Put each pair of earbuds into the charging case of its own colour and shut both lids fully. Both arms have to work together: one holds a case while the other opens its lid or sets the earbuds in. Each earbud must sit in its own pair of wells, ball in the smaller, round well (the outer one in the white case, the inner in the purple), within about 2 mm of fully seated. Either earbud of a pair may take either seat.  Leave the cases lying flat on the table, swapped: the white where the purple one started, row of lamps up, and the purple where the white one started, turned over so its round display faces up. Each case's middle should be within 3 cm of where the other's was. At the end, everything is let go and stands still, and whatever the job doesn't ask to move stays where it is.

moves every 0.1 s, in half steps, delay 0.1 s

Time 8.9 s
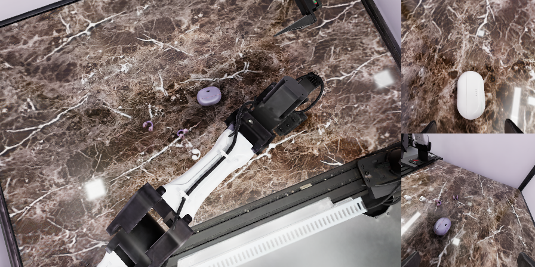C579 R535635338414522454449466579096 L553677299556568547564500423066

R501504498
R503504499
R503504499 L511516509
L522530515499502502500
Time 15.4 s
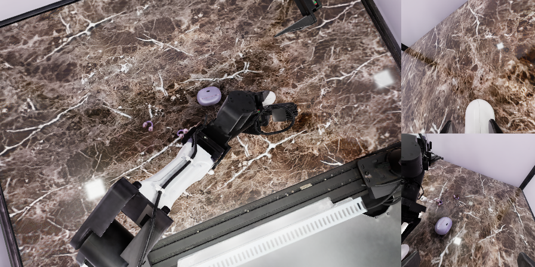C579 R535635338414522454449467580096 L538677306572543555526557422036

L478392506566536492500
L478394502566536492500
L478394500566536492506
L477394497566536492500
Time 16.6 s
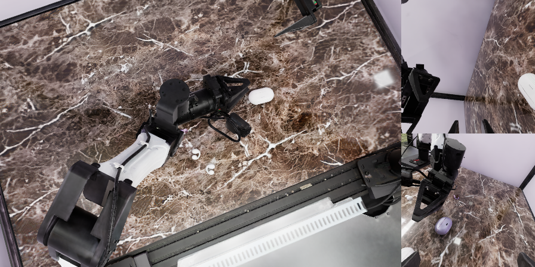C579 R535635338414522454449467580096 L523659313593509536500597475023

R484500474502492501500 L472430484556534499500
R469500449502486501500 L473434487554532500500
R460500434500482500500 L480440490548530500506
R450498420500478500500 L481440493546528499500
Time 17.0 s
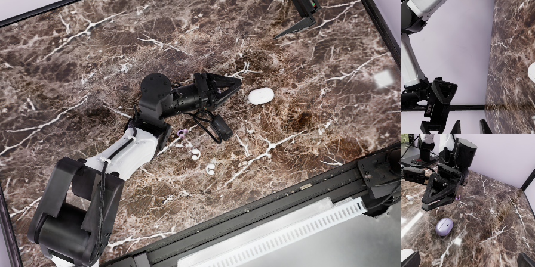C579 R534636335415522452447468578096 L519653312597503525497600497019

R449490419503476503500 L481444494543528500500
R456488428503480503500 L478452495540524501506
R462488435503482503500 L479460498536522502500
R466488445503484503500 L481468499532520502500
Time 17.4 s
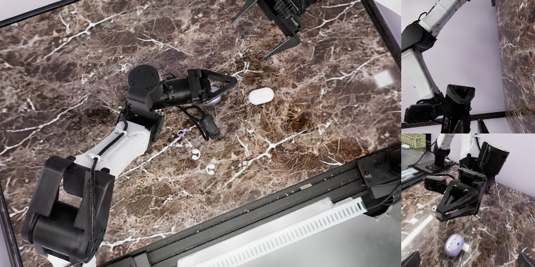C579 R526637323422522441437469571096 L516646312599500514498599516014

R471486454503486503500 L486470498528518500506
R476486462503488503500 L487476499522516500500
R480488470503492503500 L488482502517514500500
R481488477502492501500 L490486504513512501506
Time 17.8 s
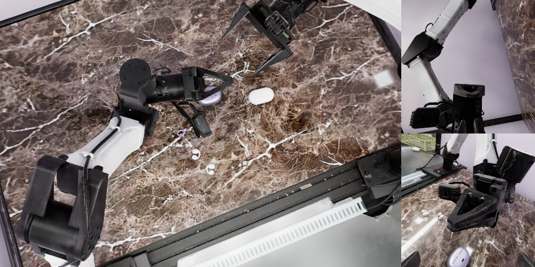C579 R522637315427522435432468566096 L515642311600499507499596529010

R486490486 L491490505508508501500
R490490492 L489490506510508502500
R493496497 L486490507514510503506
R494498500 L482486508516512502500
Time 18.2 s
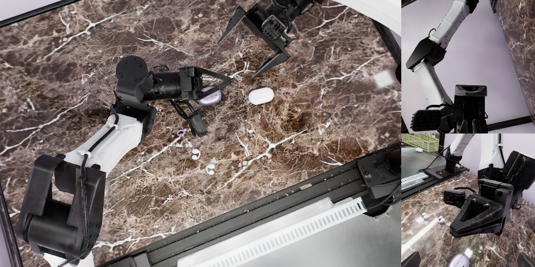C579 R520635313428522434431467564096 L514641311600499503500594535006

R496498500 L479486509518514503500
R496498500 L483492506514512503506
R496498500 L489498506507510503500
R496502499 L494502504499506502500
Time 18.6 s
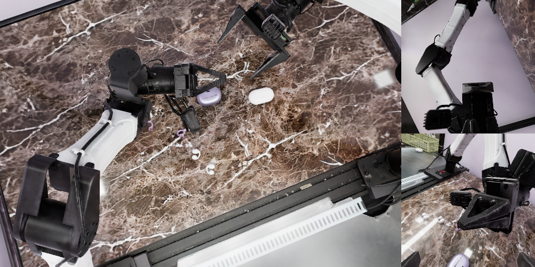C579 R520635313428522434431467564096 L512637311600499498501589545001

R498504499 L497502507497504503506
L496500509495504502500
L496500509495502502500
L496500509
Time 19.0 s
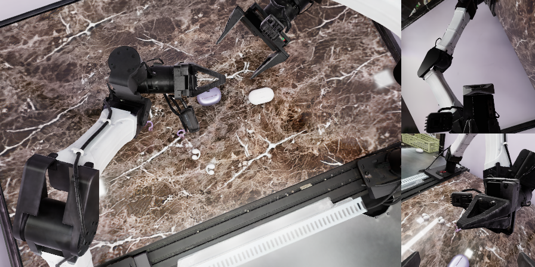C579 R520635313429522433430467564096 L512637311600500496502588547000

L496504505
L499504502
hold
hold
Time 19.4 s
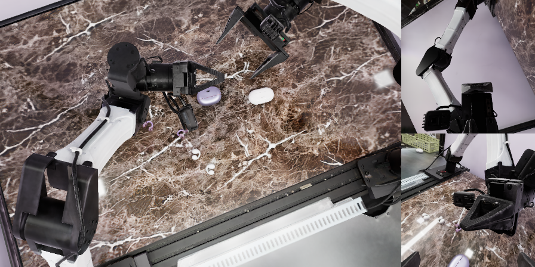C579 R520635313429522433430467564096 L511638312600500496501589545000

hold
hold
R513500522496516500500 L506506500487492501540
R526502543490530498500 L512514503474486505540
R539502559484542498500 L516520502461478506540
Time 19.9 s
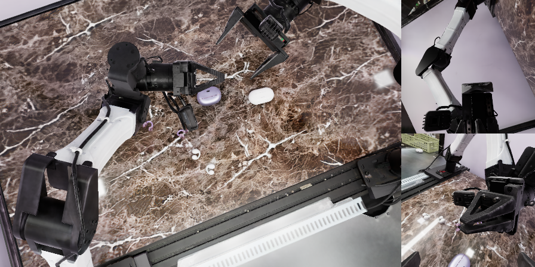C579 R520638313428523434430471566096 L511638312600501497501590544025

R542476582485550505500 L519526501451474508526
R538460597486552514500 L523522496447472509521
R536460599482550519500 L526508493449470508509
R538466597476544523500 L527496492452470507500
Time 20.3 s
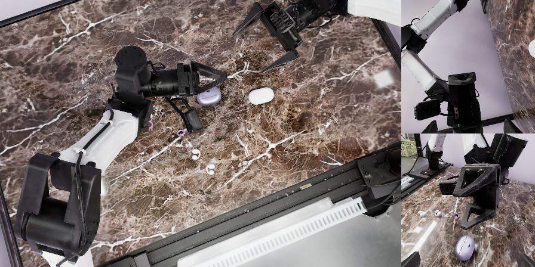C579 R527641320416521450447482583096 L512647314600506508493597523064

R548468599470542527500 L523494492454470507500
R545460581477532525500 L517490494465476505500
R557454583475528529500 L514496493466478504500
R566456587473526530500 L514496493466478504500
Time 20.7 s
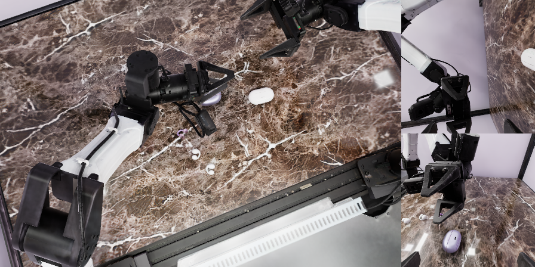C579 R530643331408513464463492592096 L514651315598512517487599502064

R565464580474522528500 L513496488468480504500
R558478560477516521500 L519494486464478505500
R551488540481512516500 L519494486461476506500
R542484519488508513500 L520496487457472506500
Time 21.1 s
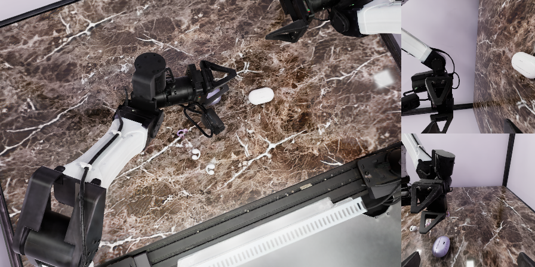C579 R534640341404502472472499596096 L515655315595519524484598485064

R529476503498504510500 L520502489452470507500
R516474492503502508500 L520502489452470507500
R512482492504502506500 L518500492453468505500
R510490496505502504500 L519492495455468505500
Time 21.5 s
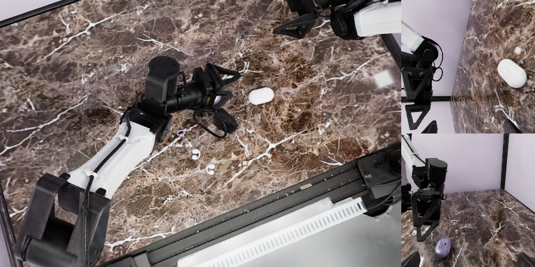C579 R537638342404497473473502596096 L517662313591530530482590461064

R510494496503504503500 L520482499457468504500
R510496497 L523474503460468503500
R508496501 L521476502460468503500
R504490506505504504500 L520482499457468504500
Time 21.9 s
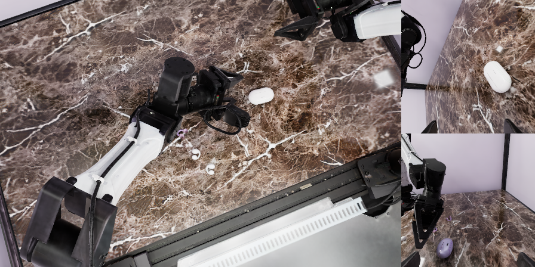C579 R538639341404497473473502596096 L518667311584542533485578439064

R501490507 L520488497455468504500
R500492504 L520496497455468505500
R499496504 L521508496452468507500
R498498506 L522520494449468508500
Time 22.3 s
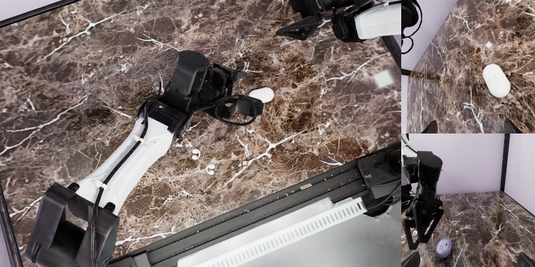C579 R539638341404496473473500596096 L520665311578551535492564424064

R499498504 L519536490447468509500
L518542488444468510500
L519540486444468510500
L520534489447468509500
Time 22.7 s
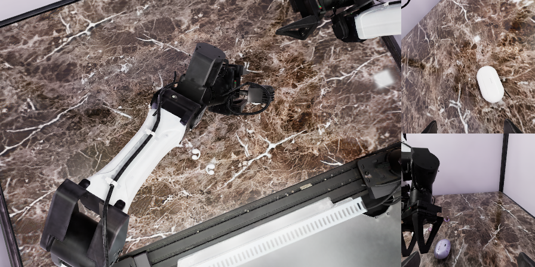C579 R539638342404496474474500597096 L523669310571562532502545411064

L519530486447468509500
L517530483449470508500
L516528483454474507500
L515526480460478508500
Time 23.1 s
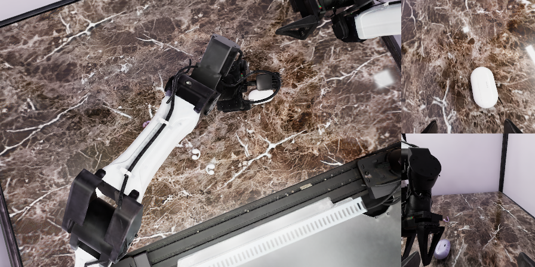C579 R538638342403496474474500597096 L525672309565571527513524404064

L515524480462480508500
L516522481465480507500
L516520481465480507500
L513516479472484506500
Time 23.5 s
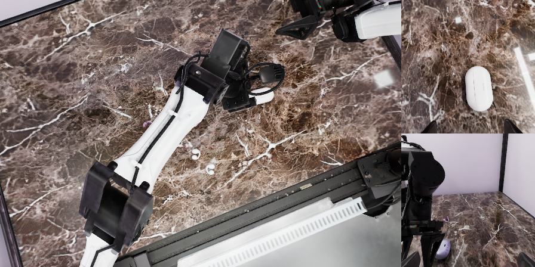C579 R538638342403496474474500597096 L526675308561577520522509403064

L510510480481490505500
L508506480490494504500
L510500485
L513498490
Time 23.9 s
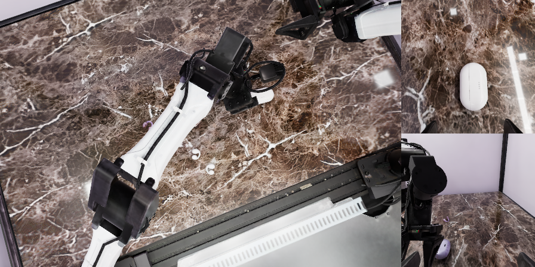C579 R538638342403496474474500597096 L526676306558580516527500404064

L515496491
L512496492
L509496495
L503496499
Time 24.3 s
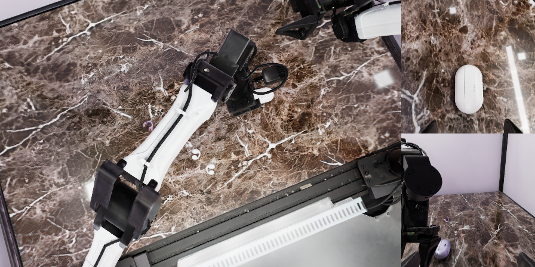C579 R538638342403496474474500597096 L528677304557581515527499404064

L499496504
L496496505
L497496503
L497496503
L497496503
L497496503
L497496503
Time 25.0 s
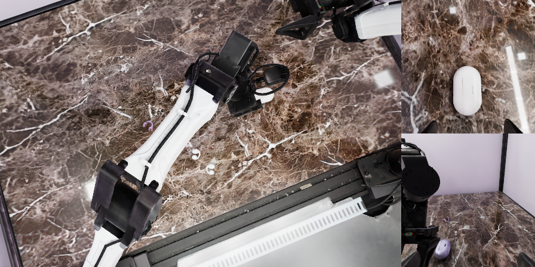C579 R538638342403496474474500597096 L528677304557581516527499404064

L499496502
L499494502
L500494500
L500494500
L500494500
L502492501
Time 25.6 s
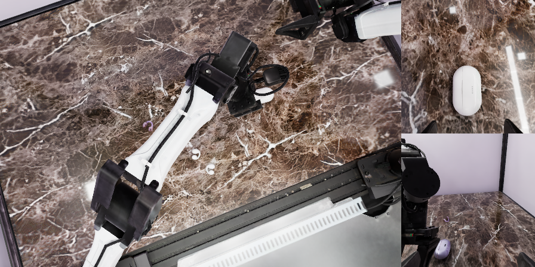C579 R538638342403496474474500597096 L528677304557581516527499404064

L502492501
L502492501
L500492500
L500492500
L512510507503500493500
L525526512503502486500
L526526510503502488500
L530530510502502486500
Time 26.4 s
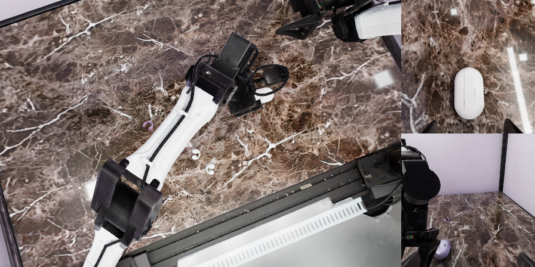C579 R538638342403496474474500597096 L529678305558579517527501404064

L531542508499502487500
L530552506496502488500
L527562502495502491500
L525570497491502496500
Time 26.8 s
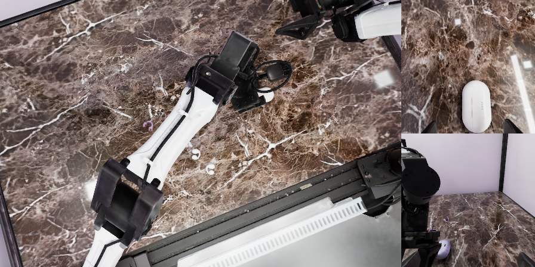C579 R538638342403496474474500597096 L532677309563574521527504404064

L523578492487502499500
L520576489487502501500
L523564490489502500500
L527552492493504497500
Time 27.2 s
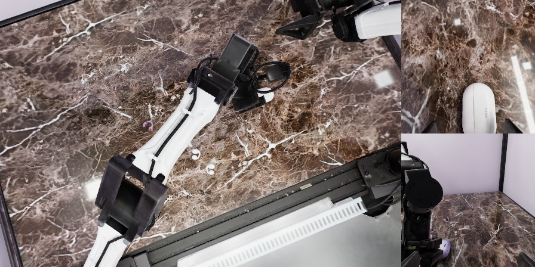C579 R538638342403496474474500597096 L533682309563575520528502404064

L532546496494504498500
L531546497494504498500
L527544496494504498500
L519544490492502499500
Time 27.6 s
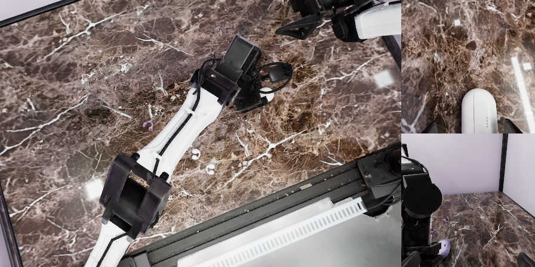C579 R538638342403496474474500597096 L535683310564574521528503404064

L515542489492502499500
L515540491492502499500
L515540491494502500500
L513540490494502500500
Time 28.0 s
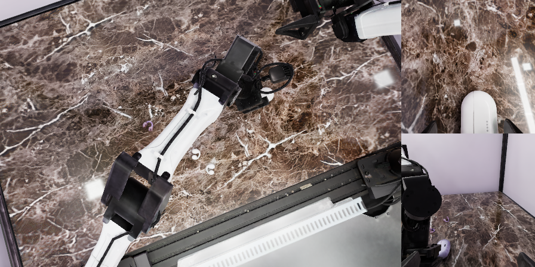C579 R538638342403496474474500597096 L536684309564574520528502404064

L512526492
L508506497
L504494501
L500492504
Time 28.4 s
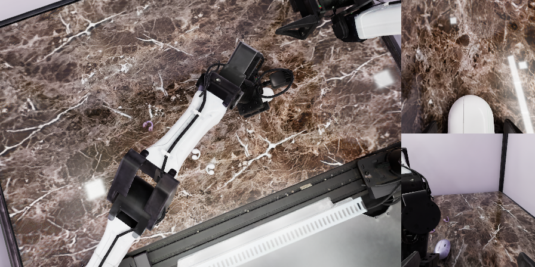C579 R538638342403496474474500597096 L537689308564575517527499404064

L499492504
L499492504
L499494504
L499494504
L497494503
L497496501
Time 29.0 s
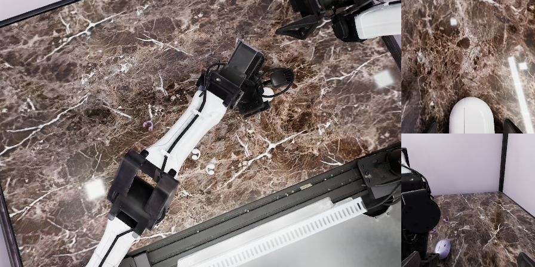C579 R538638342403496474474500597096 L538689308564575518527500404064

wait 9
L498500499500500500495
L498500499500500500495
L498500499500500500492
L498500499500500500492
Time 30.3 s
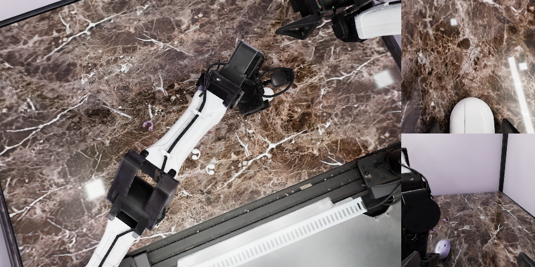C579 R538638342403496474474500597096 L538689308564574518527500404060

L499500497500500500492
L499500497500500500492
L499500497500502500492
L500496500500500500492
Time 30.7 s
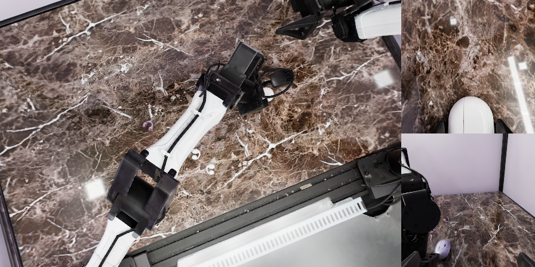C579 R538638342403496474474500597096 L538689308564575517527499404049

L501492503500500500492
L502492501500500500492
L501492503500500500492
L501492503500500500492
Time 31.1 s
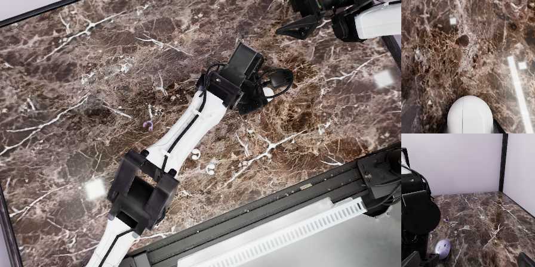C579 R538638342403496474474500597096 L537690308564575517527499404040

L501492503500500500495
L501494503501500498495
L503494503503500499506
hold
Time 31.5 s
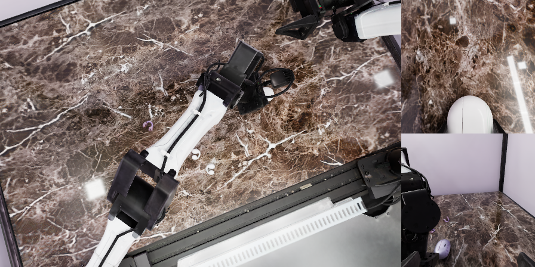C579 R538638342403496474474500597096 L537689307564575517527499404040

hold
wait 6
L492470499
L484442498
L484442496
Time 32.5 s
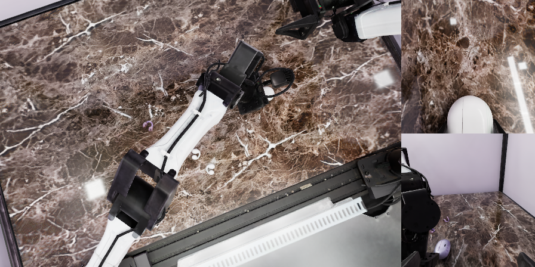C579 R538638342403496474474500597096 L538688308564575517527499404040

L480430492507504499500
L473428491513508499500
L468442487524514499500
L468456489536518497500
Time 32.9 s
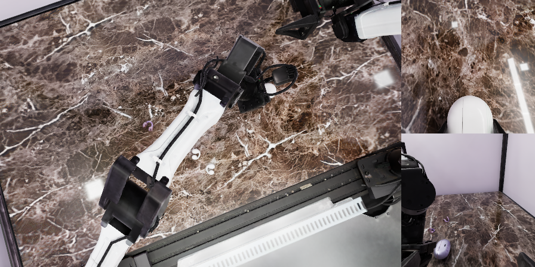C579 R538638342403496474474500597096 L536679307565573519525502403040

L473468493545522496500
L478472500552524495500
L482468508557526493500
L481464510559526493500
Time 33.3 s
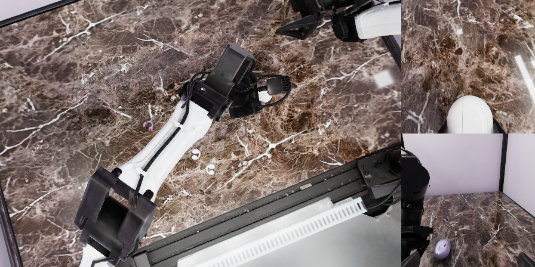C579 R538638342403496474474500597096 L532675304568569524516518403040

L479458509561524492500
L480456507561526492500
L481456505559526492500
L483456504560526490500
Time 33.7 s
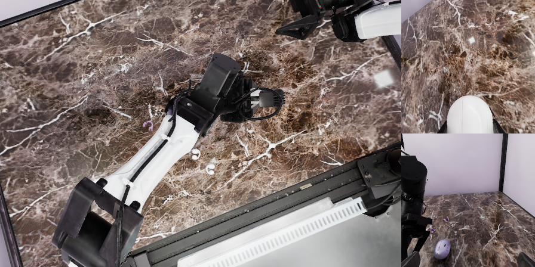C579 R538638342403496474474500597096 L529672305573560532506540409040

L484458502560528490500
L484460498559528492500
L484458496559528492500
L484456496559528492500
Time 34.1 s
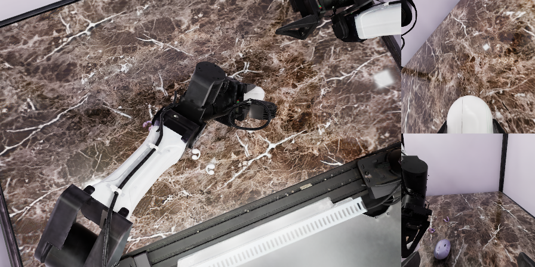C579 R538638342403496474474500597096 L526668306579549536498561421040

L483456493559528492500
L481456493559528492500
L481458488559528492500
L482460486558528491500
